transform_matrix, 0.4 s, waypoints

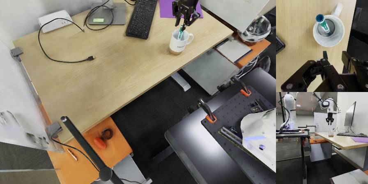R 535 -56 192, 0 0 -100, -99 -11 0, 36. Camera 163 445 676, 37 -26 -89, -56 -83 1
matrix: 0.107 -0.994 -0.002 0.535 -0.994 -0.107 0.000 -0.056 0.000 0.002 -1.000 0.192; gripper: 0.036

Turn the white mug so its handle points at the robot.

matrix: 0.109 -0.994 0.001 0.504 -0.994 -0.109 0.000 -0.096 0.000 -0.001 -1.000 0.123
